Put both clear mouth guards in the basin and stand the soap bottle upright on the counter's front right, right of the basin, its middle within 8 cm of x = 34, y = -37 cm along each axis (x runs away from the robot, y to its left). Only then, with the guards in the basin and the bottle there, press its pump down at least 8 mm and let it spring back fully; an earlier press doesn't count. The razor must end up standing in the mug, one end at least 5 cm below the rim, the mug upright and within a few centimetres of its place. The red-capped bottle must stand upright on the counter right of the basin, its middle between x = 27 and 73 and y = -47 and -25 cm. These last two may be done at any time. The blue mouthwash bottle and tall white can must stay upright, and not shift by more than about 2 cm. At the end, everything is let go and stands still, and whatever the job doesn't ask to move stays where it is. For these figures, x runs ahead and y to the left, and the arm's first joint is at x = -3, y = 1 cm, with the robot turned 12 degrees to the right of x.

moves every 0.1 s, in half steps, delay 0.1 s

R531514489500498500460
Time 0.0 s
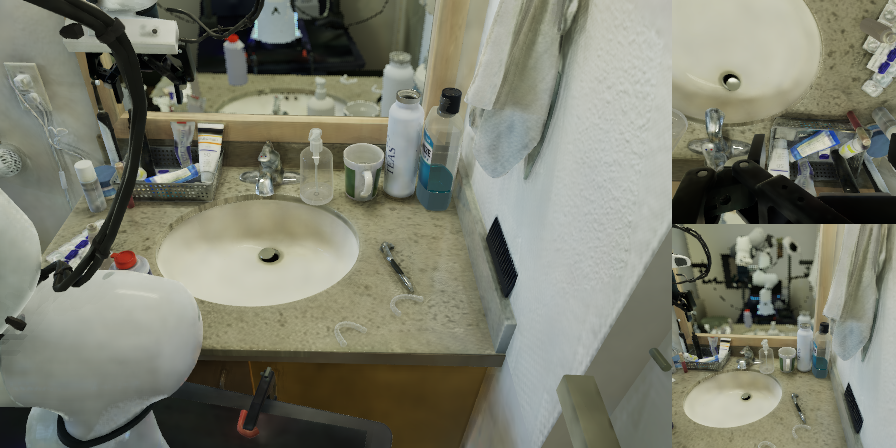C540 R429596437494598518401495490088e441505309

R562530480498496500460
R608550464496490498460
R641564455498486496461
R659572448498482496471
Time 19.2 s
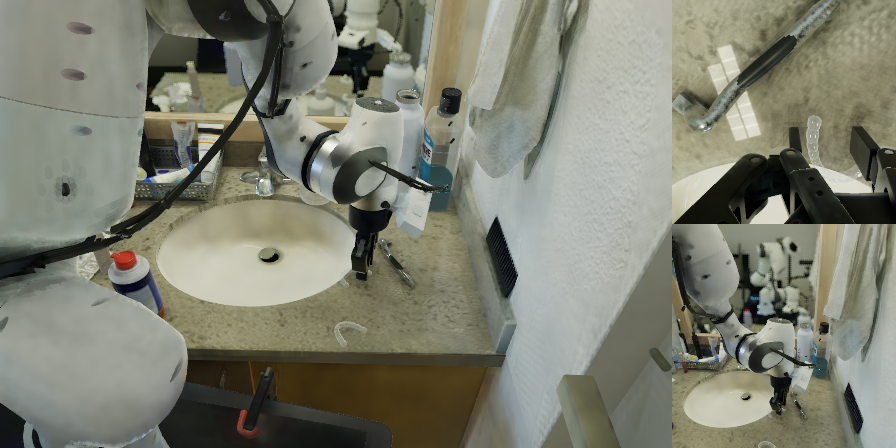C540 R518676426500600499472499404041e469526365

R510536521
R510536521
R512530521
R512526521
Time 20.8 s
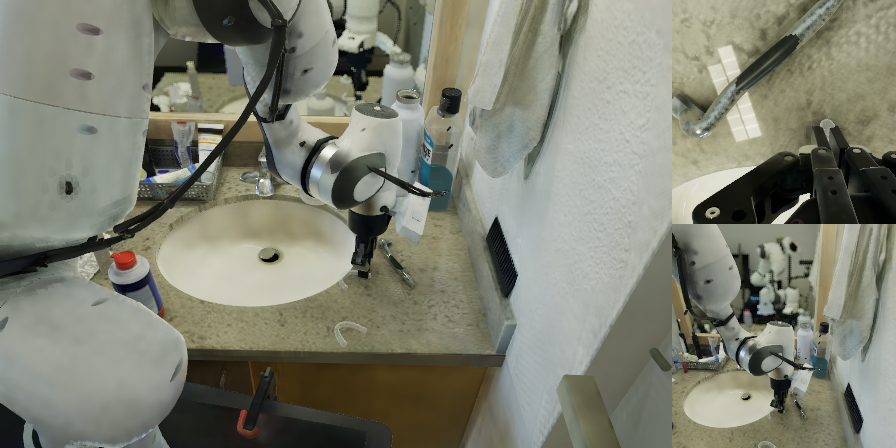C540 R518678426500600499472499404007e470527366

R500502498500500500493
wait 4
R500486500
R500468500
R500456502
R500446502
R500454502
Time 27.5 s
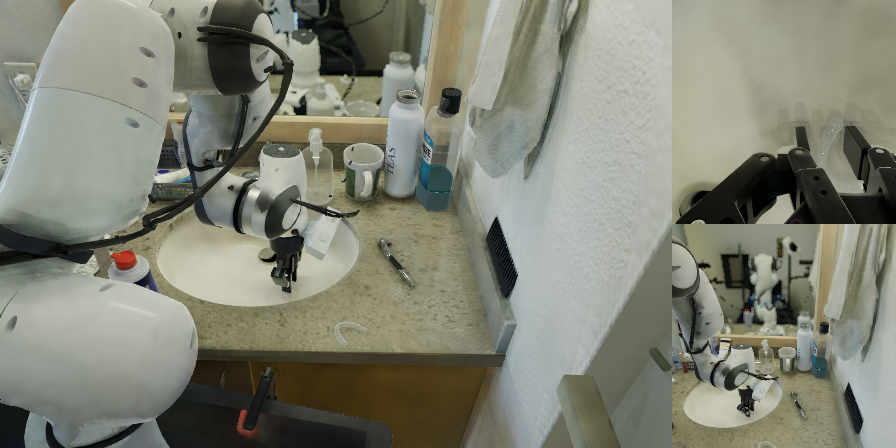C540 R479710447500600499472499404032e459550387

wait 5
R500462498
R503426494
R514376475
R526338454
R544324418496502502500
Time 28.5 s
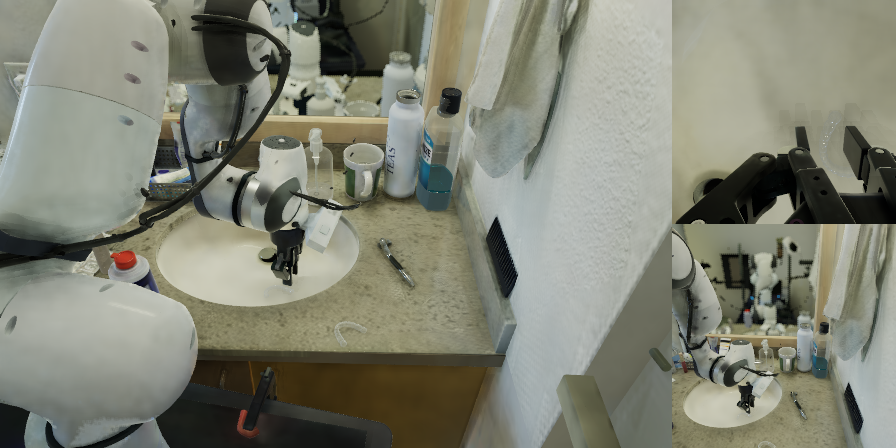C540 R480702448501600502471502404032e459544384

R558324389
R571342362494502501500
R576362346494502501500
R581384337494502499500
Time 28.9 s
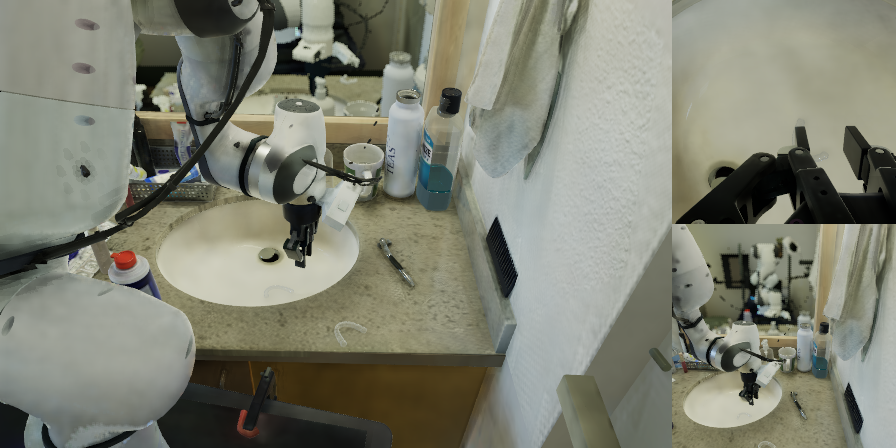C540 R490680437500600502468502405032e460527369

R582400333494502499500
R584420331
R586434331496500502500
R576464348496500502500
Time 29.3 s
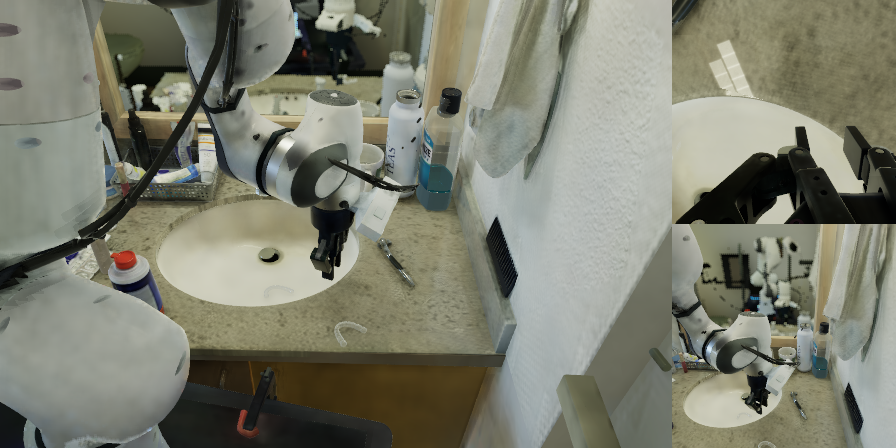C540 R504667414500600502464502407032e461515352

R567488366
R541510407
R523526444496498500500
R508522477
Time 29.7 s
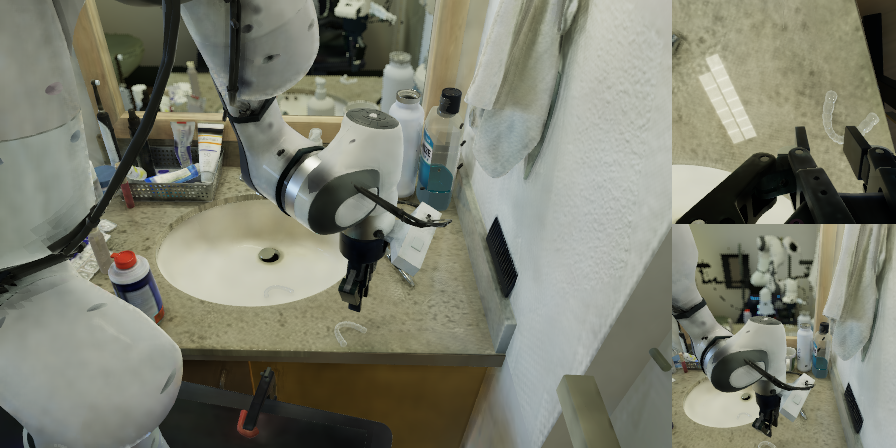C540 R515666394500600500462500407032e463512343

R505516492
R504510498
R506506501
R506506501
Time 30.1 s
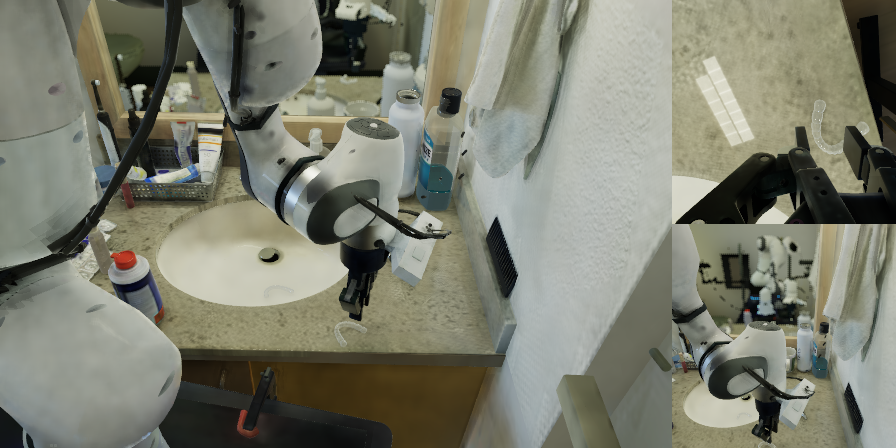C540 R514667393500600500462500408032e464512343

R506506501
R506504501
R506504501
R506502503
R504500504
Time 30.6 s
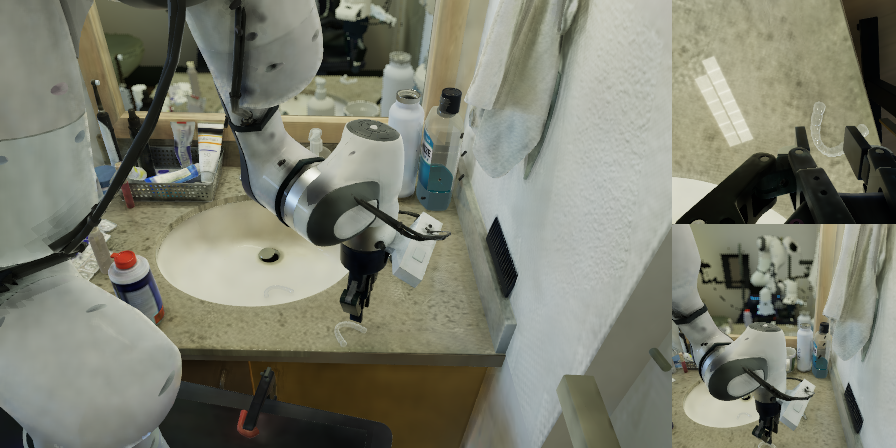C540 R515668393500600500463500407032e464512344

R504500504
R504500504
hold
hold
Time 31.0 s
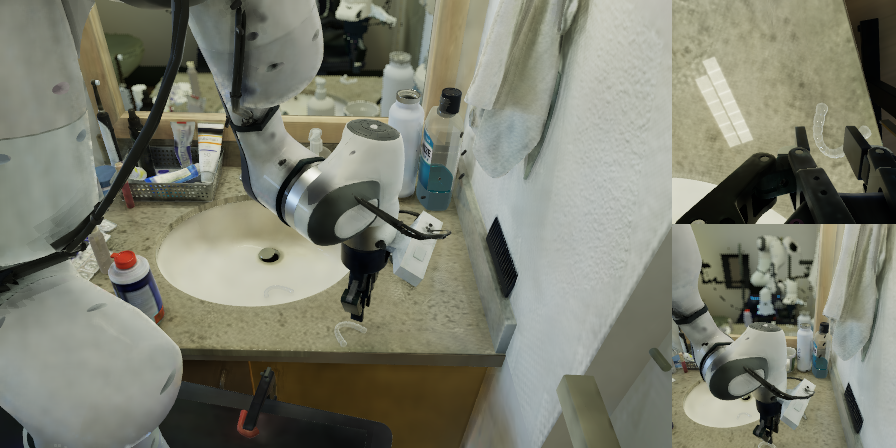C540 R515668393500600500463500407032e464513344

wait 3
R500504498
R502510496
R502510496
R504514498
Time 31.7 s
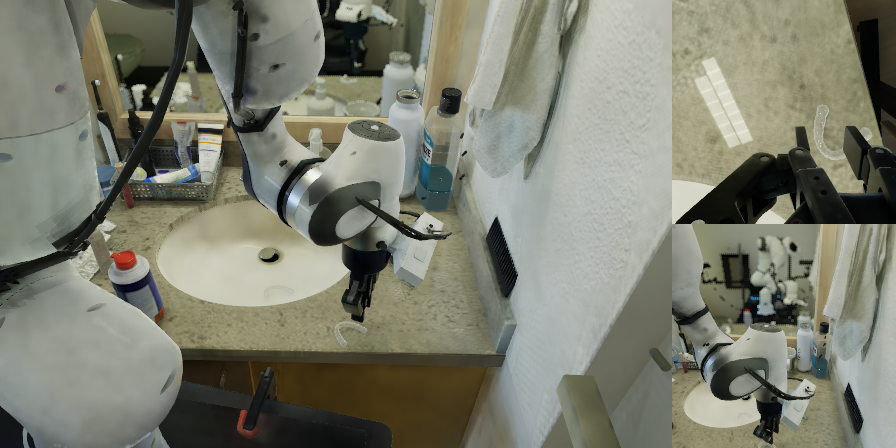C540 R515669393500600499463500407032e465513345

R508516499
R508514499
R508516499
R510518499502504500500
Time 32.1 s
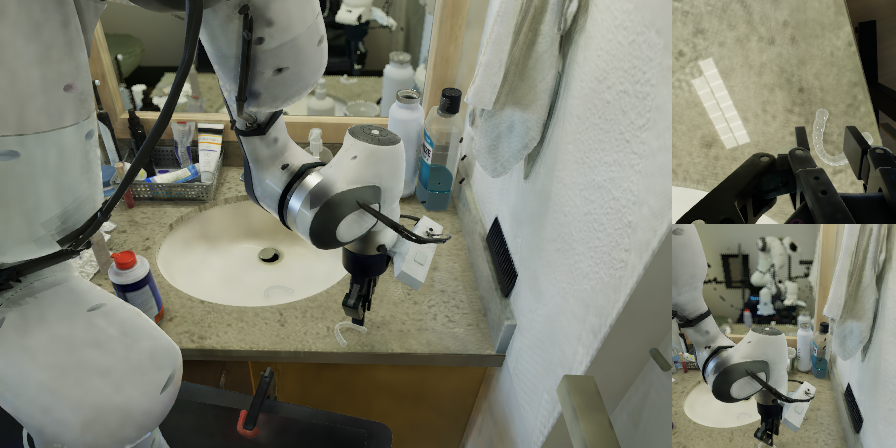C540 R515671393500600499464499407032e466514347

R508514499
R508516501
R508516501
R506514501
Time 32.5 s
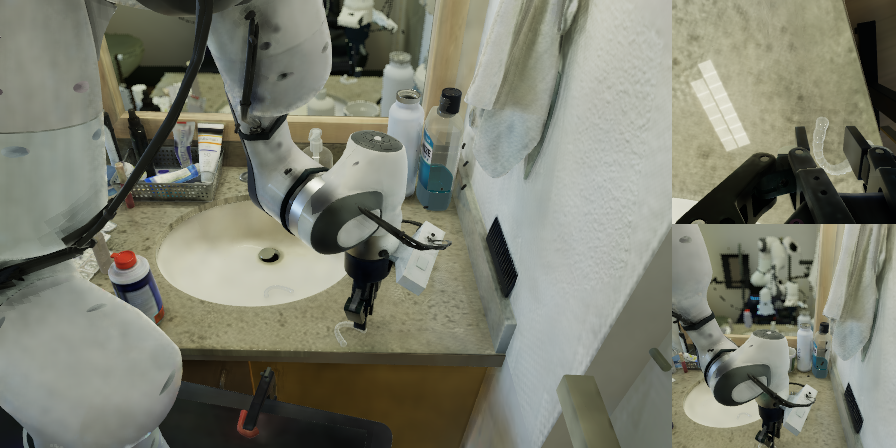C540 R516672392500600498463499407032e467515348

R504516502
R502518504
R499518506
R499520506
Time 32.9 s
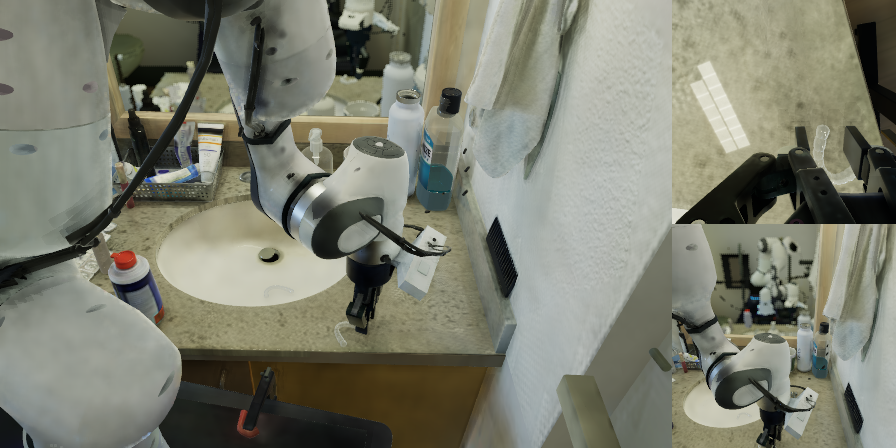C540 R517675392500600498463498407032e468516350

R499520506
R499518506
R501520506
R501520506
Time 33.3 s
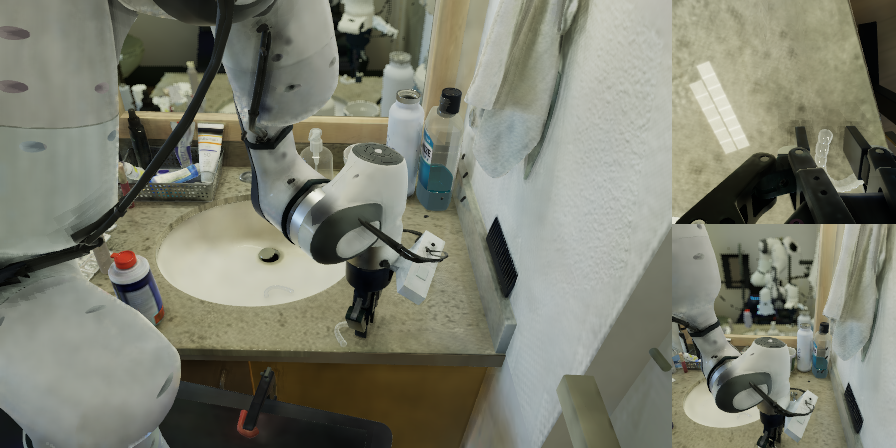C540 R517677392500600498463498407032e470518352

R499520506
R500520504
R500522504
R500500500500500500500
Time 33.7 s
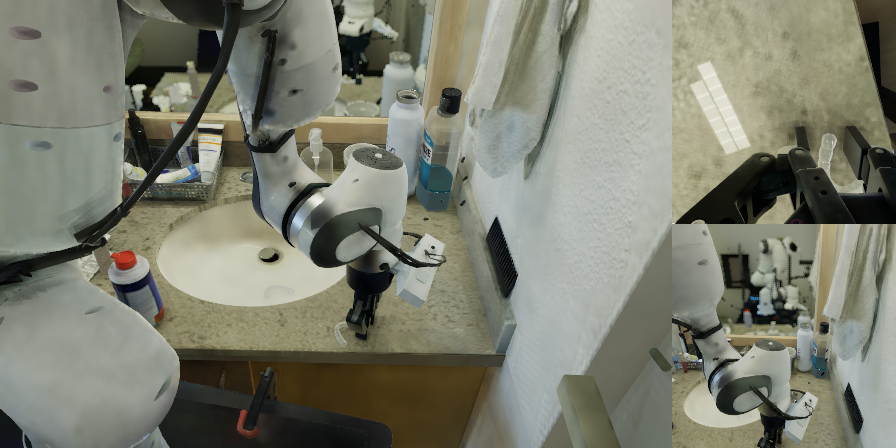C540 R517679392501600499463499407032e470519352

hold
hold
hold
R500500500500500500468
R500500500500500500468
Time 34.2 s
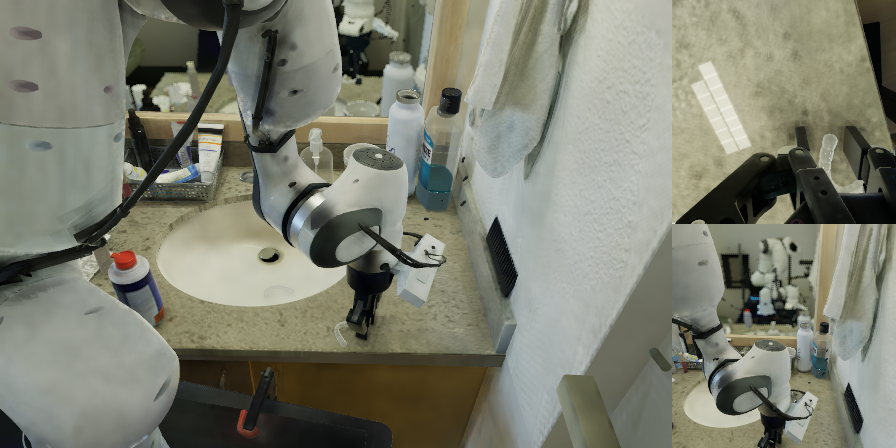C540 R517678392501600499463499407029e471519352

R498500500500500500471
R498502498500500500481
R498502498500500500491
R498502498500500500494
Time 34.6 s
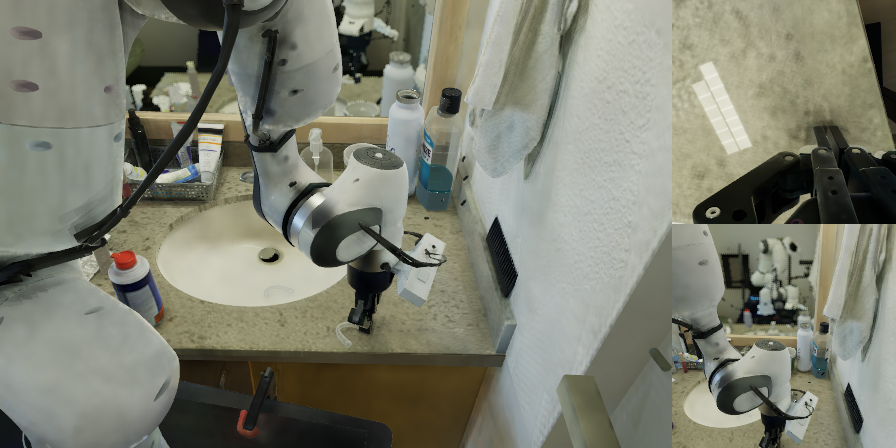C540 R518678393501600499463499407007e471519352

R498502498500500500494
R498500498500500500494
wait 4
R498484498
R498466498
R498454498
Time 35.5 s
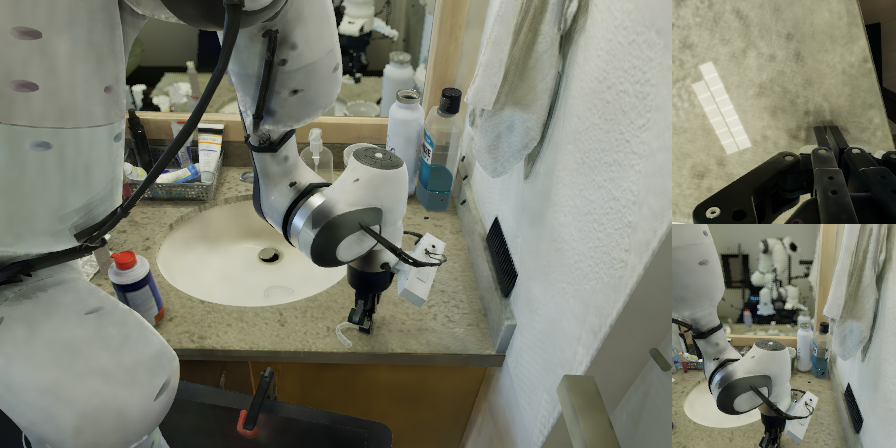C540 R518678393501600499463499407007e470518352

R496442498
R492446499
R488456499
R486468497
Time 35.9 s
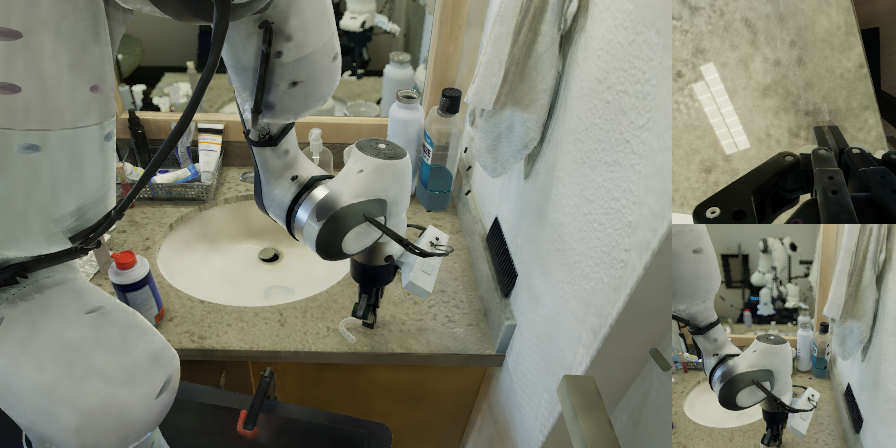C540 R519674393502600499464500407007e469517350

R486478497
R488480497
R492482499
R494486499
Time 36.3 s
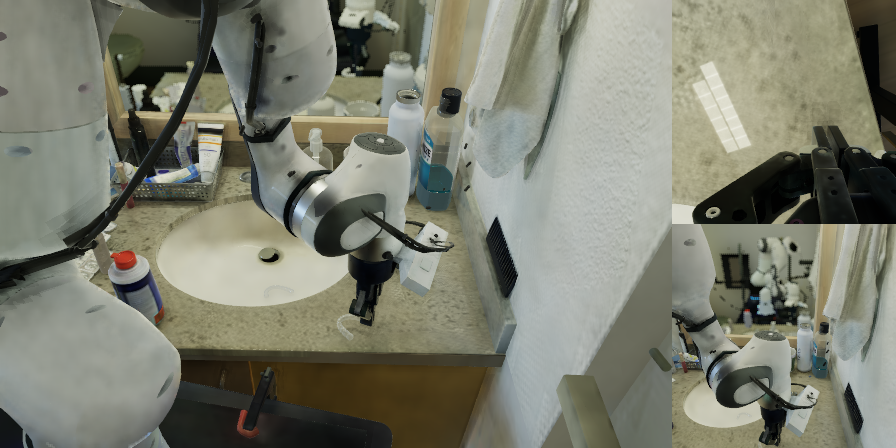C540 R518672392501600499463499407006e467515348

R498492500
hold
hold
hold
